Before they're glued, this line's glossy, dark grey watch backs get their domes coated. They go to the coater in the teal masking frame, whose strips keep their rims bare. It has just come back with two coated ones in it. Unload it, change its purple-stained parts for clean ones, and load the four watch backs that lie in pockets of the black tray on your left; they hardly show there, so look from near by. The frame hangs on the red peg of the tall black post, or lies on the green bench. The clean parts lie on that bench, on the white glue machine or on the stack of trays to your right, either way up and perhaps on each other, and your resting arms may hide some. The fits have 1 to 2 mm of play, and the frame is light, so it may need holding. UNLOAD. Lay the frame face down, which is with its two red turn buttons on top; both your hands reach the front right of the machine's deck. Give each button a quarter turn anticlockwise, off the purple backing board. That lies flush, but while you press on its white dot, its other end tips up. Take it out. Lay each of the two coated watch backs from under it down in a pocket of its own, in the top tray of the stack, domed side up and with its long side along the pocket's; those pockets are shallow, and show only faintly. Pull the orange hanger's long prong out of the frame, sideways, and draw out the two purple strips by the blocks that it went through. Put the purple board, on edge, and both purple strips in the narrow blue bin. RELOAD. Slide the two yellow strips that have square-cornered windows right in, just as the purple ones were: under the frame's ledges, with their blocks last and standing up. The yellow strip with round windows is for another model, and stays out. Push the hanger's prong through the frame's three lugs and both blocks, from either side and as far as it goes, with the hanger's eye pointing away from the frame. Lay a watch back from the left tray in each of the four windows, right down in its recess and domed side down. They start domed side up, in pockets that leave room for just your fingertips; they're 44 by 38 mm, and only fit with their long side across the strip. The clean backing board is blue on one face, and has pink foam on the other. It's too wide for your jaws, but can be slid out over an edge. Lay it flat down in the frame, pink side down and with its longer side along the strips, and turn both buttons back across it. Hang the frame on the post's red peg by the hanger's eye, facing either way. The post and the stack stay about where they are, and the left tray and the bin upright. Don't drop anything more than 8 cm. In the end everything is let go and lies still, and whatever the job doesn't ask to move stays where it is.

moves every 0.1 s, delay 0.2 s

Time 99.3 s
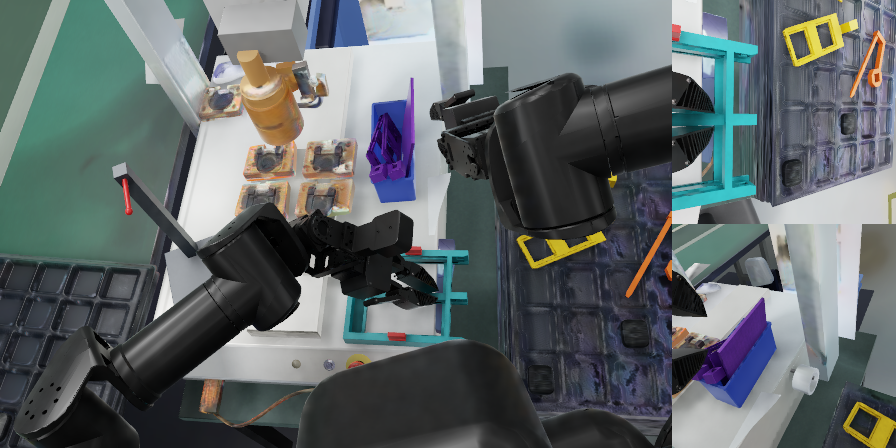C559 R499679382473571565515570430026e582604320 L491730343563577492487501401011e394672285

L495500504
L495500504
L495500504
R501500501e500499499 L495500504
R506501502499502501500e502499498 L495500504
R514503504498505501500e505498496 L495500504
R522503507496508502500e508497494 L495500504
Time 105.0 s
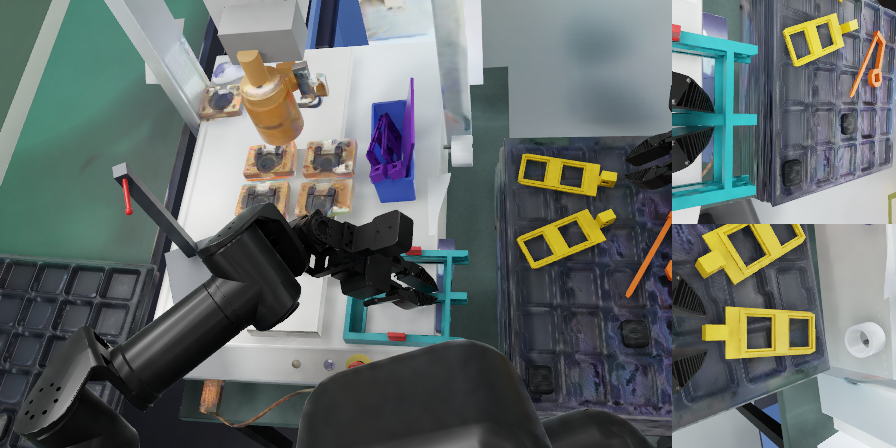C559 R571736391440577522530496595027e611652300 L491730343563577492487501401011e394672285

R489516503 L495500504
R492512502 L495500504
R495508501 L495500504
R499504501500499500473 L496500504
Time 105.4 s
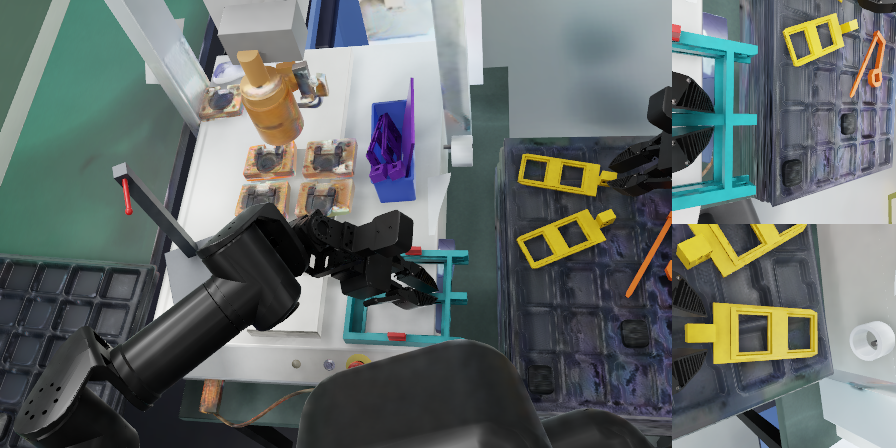C559 R567743393440577522530496595027e608656303 L491730343563577492487501401011e394672285

R500502500500499500473 L496500504
R501501500500500500482 L495500504
R500501499500500500485 L495500504
R500501499500500499485 L496500504
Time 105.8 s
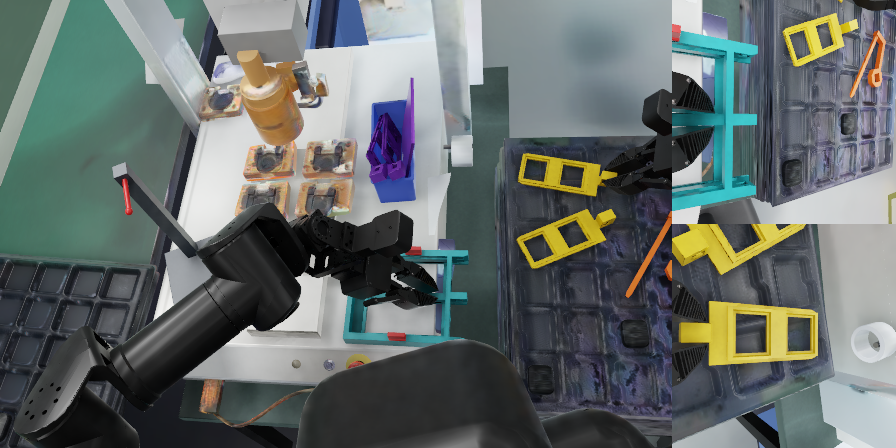C559 R566744393440577521529496596016e607657304 L491730343563577492487501401011e394672285

R500501499500500499485 L495500504
L495500504
L496500504
L496500504
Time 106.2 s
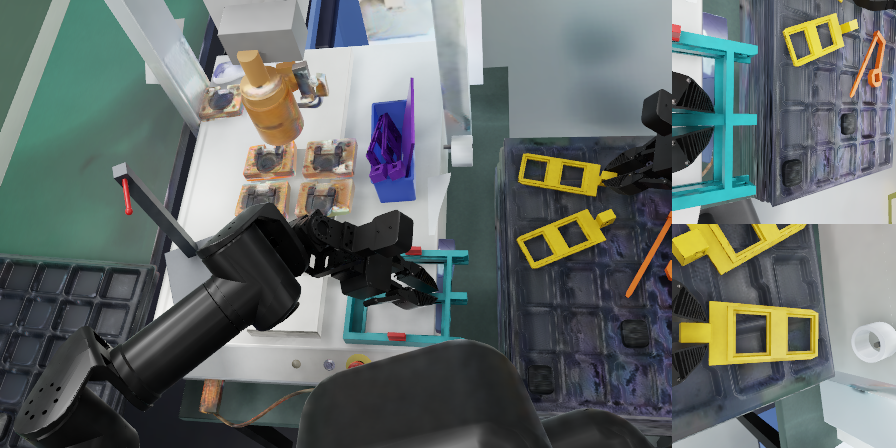C559 R566744393440577521529496596016e607657304 L491730343563577492487501401011e394672285

L495500504
L495500504
L496500504
L496500504
L495500504
R500493500 L497501502
R500486500 L499501501500500500491
R496471492500499500490
R492460485501498500490 L499501501
